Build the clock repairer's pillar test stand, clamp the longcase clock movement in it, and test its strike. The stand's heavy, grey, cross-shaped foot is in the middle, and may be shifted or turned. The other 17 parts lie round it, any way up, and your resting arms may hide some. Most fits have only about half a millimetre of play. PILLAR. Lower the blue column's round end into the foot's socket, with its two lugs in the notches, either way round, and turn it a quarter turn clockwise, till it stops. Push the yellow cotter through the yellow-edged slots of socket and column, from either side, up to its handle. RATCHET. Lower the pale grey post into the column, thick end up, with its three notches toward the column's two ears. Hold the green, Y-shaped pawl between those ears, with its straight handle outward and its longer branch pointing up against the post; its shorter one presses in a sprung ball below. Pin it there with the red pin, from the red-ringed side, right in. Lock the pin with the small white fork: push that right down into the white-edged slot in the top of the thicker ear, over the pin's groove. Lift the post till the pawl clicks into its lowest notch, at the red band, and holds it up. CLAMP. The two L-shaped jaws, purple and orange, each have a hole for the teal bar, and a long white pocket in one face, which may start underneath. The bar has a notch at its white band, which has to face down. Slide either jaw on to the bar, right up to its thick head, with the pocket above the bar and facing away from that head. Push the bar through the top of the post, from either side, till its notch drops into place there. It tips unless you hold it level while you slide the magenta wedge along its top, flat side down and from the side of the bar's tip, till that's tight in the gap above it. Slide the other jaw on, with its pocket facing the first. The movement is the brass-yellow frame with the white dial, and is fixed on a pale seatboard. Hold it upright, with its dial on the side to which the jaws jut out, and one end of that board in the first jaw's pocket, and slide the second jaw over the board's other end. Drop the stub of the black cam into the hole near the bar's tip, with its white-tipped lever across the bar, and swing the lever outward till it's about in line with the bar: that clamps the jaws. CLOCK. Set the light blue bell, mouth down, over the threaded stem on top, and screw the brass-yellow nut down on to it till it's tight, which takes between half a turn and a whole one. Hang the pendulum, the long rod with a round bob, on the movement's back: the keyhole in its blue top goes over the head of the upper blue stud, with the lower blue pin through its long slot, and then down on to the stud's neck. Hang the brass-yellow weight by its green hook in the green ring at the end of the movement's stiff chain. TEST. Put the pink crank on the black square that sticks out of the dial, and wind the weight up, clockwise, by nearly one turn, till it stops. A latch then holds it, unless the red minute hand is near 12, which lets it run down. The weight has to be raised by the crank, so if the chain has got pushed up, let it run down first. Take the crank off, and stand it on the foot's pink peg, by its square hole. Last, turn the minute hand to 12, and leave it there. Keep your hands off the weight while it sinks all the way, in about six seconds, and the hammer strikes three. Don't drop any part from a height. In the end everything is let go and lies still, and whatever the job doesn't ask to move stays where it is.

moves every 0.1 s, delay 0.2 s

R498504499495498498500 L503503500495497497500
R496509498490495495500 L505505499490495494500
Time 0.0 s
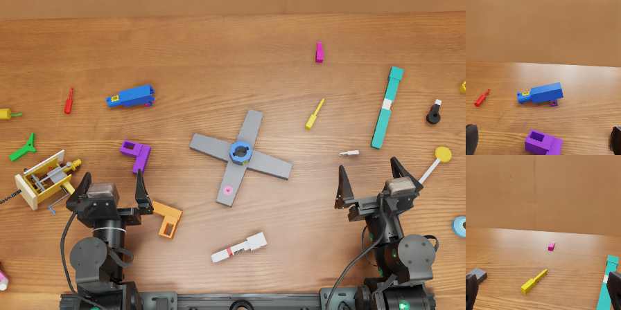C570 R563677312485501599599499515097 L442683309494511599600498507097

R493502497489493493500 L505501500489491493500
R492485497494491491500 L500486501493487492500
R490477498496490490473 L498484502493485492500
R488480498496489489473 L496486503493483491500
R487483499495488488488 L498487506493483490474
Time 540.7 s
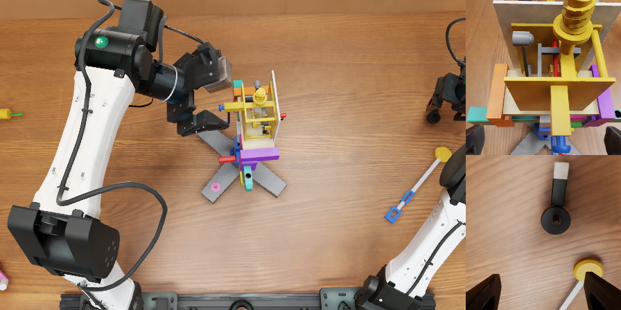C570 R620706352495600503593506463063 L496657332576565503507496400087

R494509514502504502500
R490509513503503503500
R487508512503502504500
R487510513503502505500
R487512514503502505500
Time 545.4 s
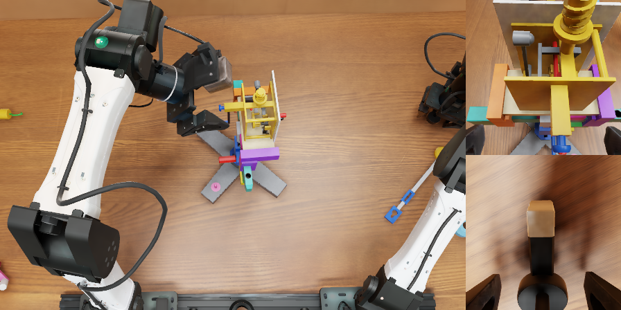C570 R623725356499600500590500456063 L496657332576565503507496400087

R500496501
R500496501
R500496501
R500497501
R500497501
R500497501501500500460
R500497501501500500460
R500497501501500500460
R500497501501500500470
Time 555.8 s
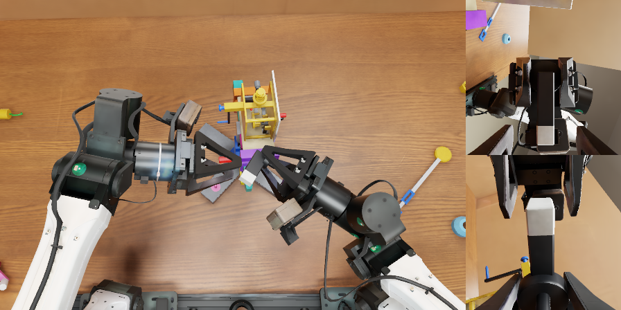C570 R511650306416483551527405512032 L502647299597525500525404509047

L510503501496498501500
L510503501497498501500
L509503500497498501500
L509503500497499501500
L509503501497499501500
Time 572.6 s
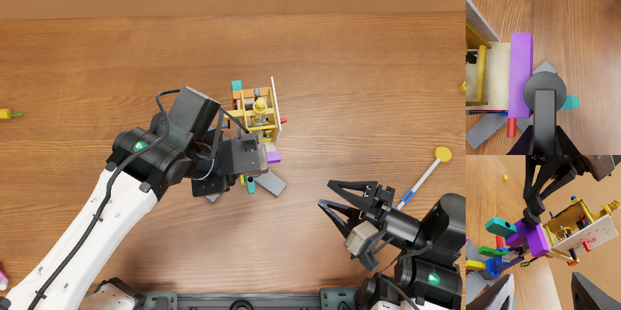C570 R539667294412507548521417552044 L503670306554583515512510401014

L498519494491498503490
L498519494491498503490
L498519494490498503490
L498519494491499503490
L498520494491499503490
L498519493491499503490
L498519494491499503490
L498519494491499503490
L498520493490499503490
L498520493490499503490
L499511496495499502490
L500502498499500501490
L500505498
L499507497497500502490
L499508496495500502490
L499509496495500502490
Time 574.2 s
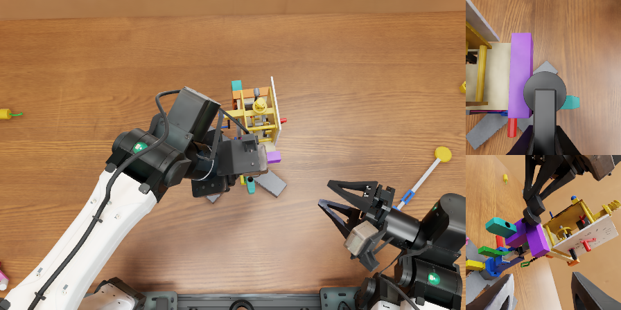C570 R539667294412507548521417552044 L503670306554583515512510401014

L500509496495499502490
L499510495494499502490
L499511495494499502490
L499512495494499502490
L499513494493499502490
L499514494493499502490
L499514493492499503490
L499515493492499503490
L499516493492499503490
L499517492491499503490
L498518492491499503490
L498519491490499503490
L498519491490499503490
L498520491489499503490
L498520490489499504490
L498520489489499504490
L498520488490499503490
L497520487490499503490
L498519488490499503490
L498519488490499503490
L499519490490499503490
L499519491490499503490
L499519493490499503490
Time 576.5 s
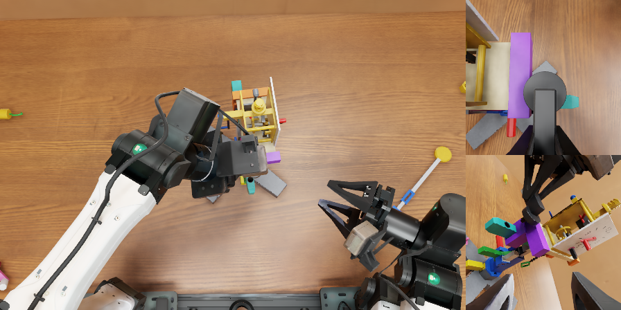C570 R539667294412507548521417552044 L503670305555582515513510401014

L499520494490498503490
L499520493490498504490
L498520492490498503490
L498519492490499503490
L498519492490499504490
L498520492490499504490
L498519492491499503490
L498518492491499503490
L498519492491499504490
L498519492490499504490
L498519492491499504490
L498519492491499504490
L498519492491499504490
L498519492491499504490
L499510497495499502490
L500501502500500500490
L500500502
L499499500
L499497499
L500494500
L500494497496500501490
L501494494495500501490
L502495494495500501490
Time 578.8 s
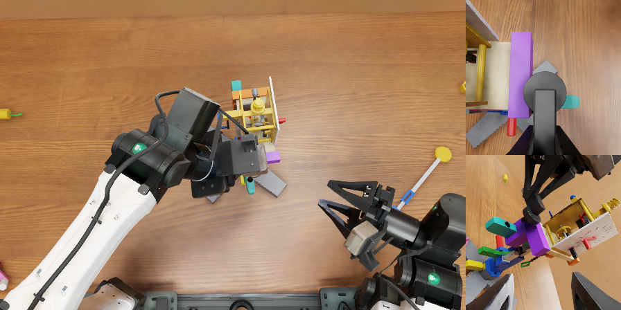C570 R539667294412507548521417552044 L502670305554583515513510401014

L504493494495499500490
L507486494497499496490
L509482496498499495490
L509480499500499493490
L510479501501500493490
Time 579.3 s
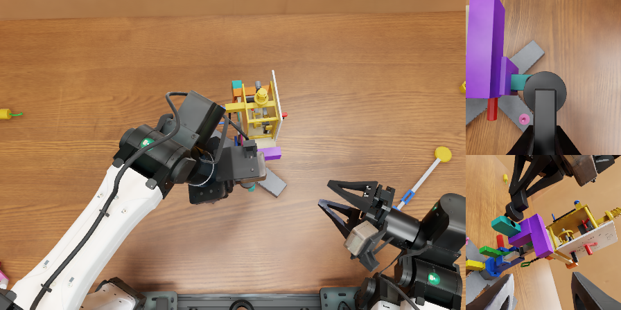C570 R539667294412507548521417552044 L499675302545589508513502401014

L510479502501500492490
L510479502501500492490
L510479502501500492490
L509483501501500493490
L506489499500500495490
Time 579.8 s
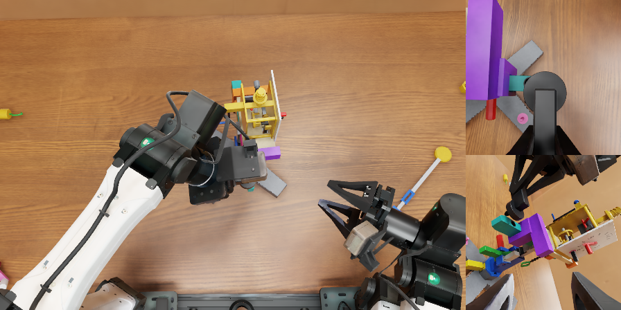C570 R539667294412507548521417552044 L500673302546588508514502401014

L504493499500500497490
L502495499
L501497500
hold
hold
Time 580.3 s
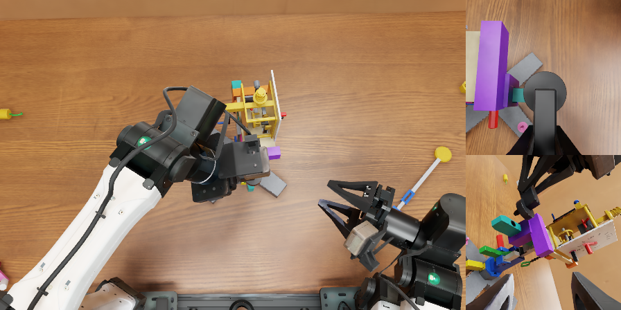C570 R539667294412507548521417552044 L502670302550586508514501401014

hold
L501501502499500501490
L502503504498500502490
L502505504497500503490
L500510505496500503490
L498512506497500503490
L498510505498500503490
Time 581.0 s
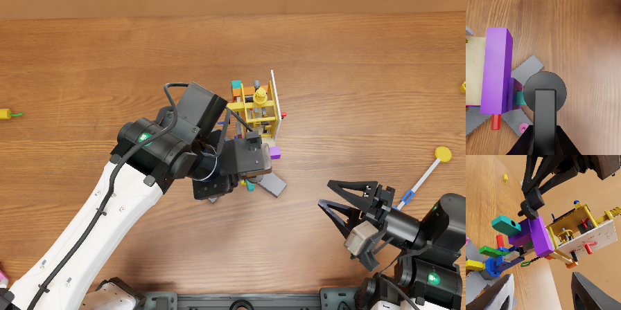C570 R539667294412507548521417552044 L503669303550586507514500401014

L498509506
L498509508
L498508507
L498507506
L497506505
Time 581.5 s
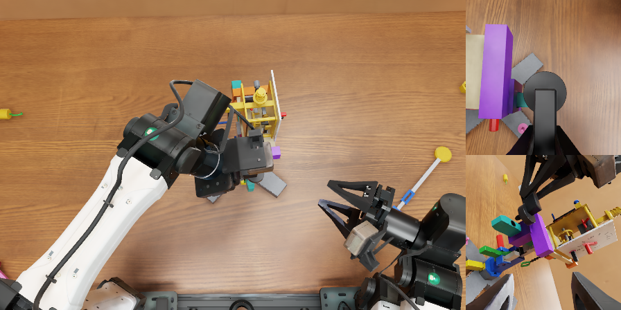C570 R539667294412507548521417552044 L503671303549587505514498401014

L497506505
L497506505
L497506505
L498505504
L498503503
L499502502
L499501502
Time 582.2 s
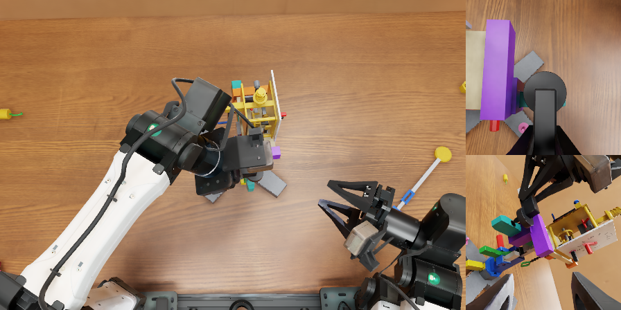C570 R539667294412507548521417552044 L503672304548587505514498401014

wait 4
L500500501
L500500501
L499501502
L499502503
L499502502
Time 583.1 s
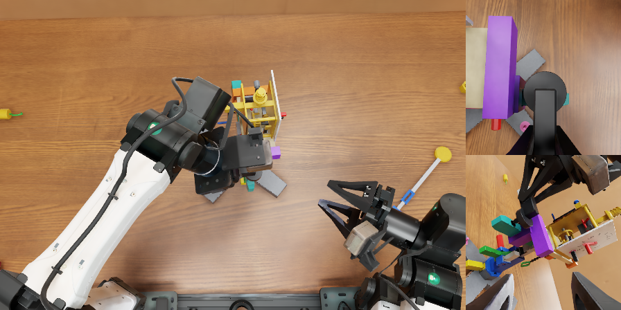C570 R539667294412507548521417552044 L502673305548588505514498401014

hold
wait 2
L501501499
L501502498
L501503498
L500505497
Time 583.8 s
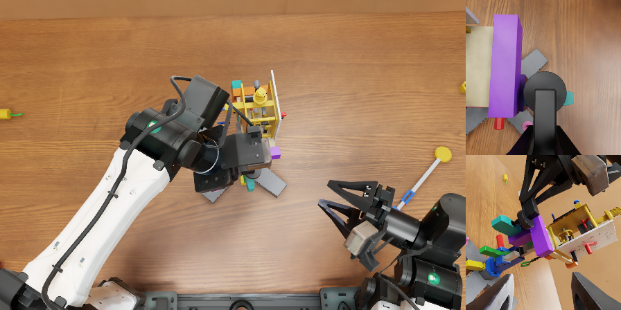C570 R539667294412507548521417552044 L502673306548588506514499401014

L500507497
L499508496
L498508495
L498507495
L498507494
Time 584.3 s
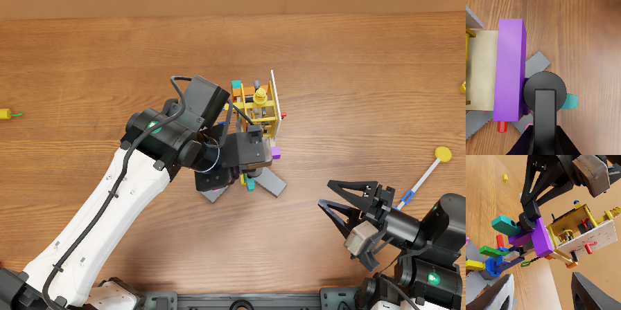C570 R539667294412507548521417552044 L503673307548587507514500401014

L498507494
L498507494
L498505496
L498503498
L498503498
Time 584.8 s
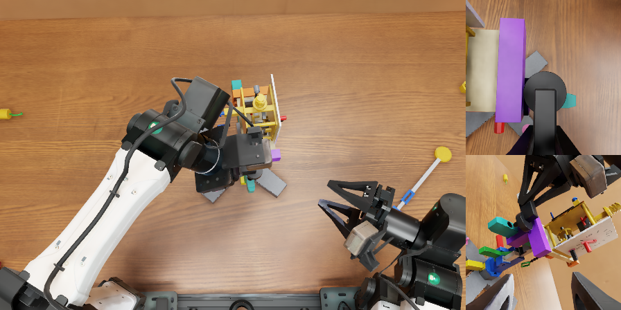C570 R539667294412507548521417552044 L503674306549587505513498401014

L498503499
L498503499
L498502500
L498502499
L499502499
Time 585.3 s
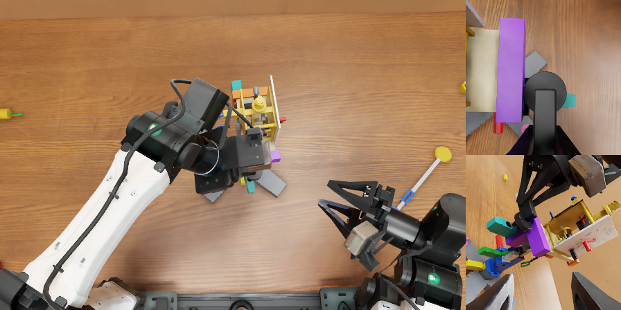C570 R539667294412507548521417552044 L503674305549587505513498401014

L499502499
L499502499
L499502500
L499502500
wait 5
L499502499
L500502498501500500490
L499502497
L499502497
L499502497
L500503497501499501490
L500503497
L499503496
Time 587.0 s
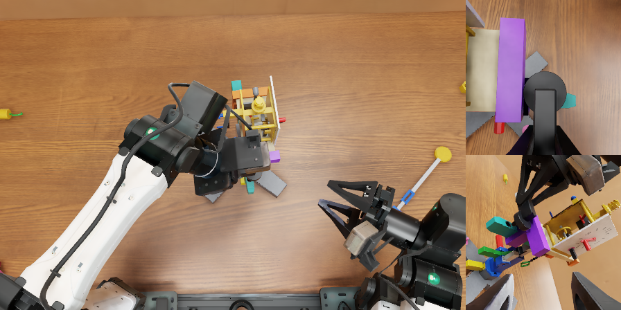C570 R539667294412507548521417552044 L502674305550586507513500401014

L499503496
L499503495
L499503495
L499503495
L499503495
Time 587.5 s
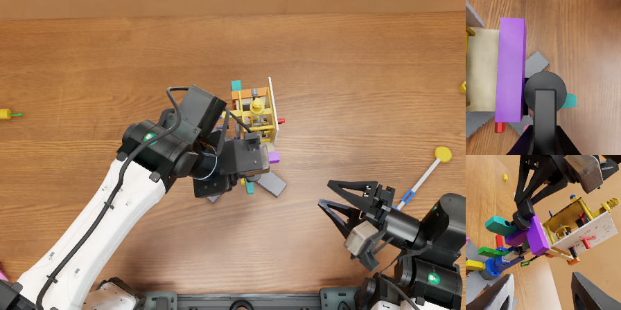C570 R539667294412507548521417552044 L502674305550586509514502401014

L500504496
L500504497
L502503499
L506496501
L507494501500501496490
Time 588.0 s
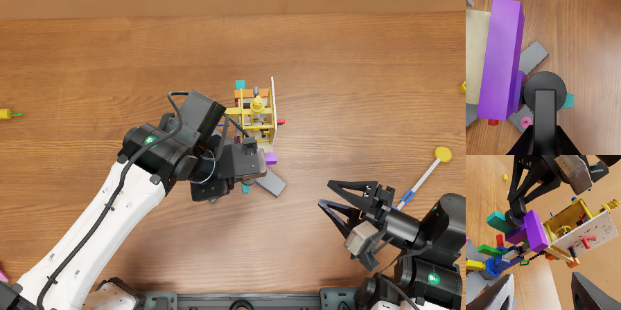C570 R539667294412507548521417552044 L500677304546589508515501401014

L507493500500501496490
L507493500500501496490
L507493500500501496490
L507493500500501496490
L507493500500501496490
L507494500500501497490
L506493500501501497490
L506493500501501497490
L505494500501501497490
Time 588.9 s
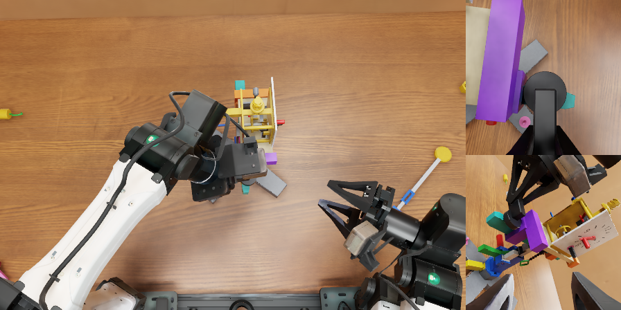C570 R539667294412507548521417552044 L500678304546589508516500401014

L503495500
L502496500
L502496500
L502496500
L501497500
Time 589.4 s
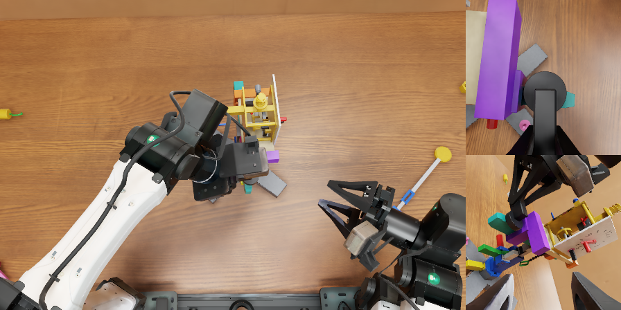C570 R539667294412507548521417552044 L501677304547588508515500401014

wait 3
L499501501500502500490
L498504501500504501490
L498507502500504501490
L498510502500503501490
L498510502
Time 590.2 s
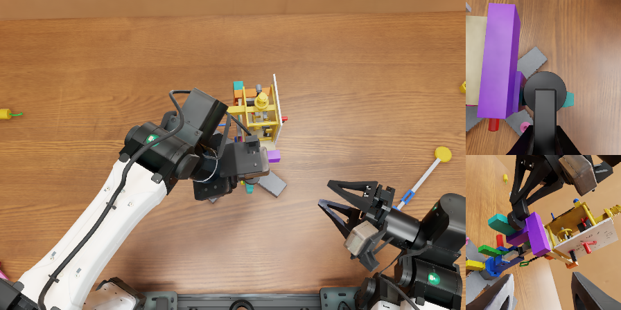C570 R539667294412507548521417552044 L502676304548587508514501401014

L497510501
L496511500
L496511500
L496511500
L496511500
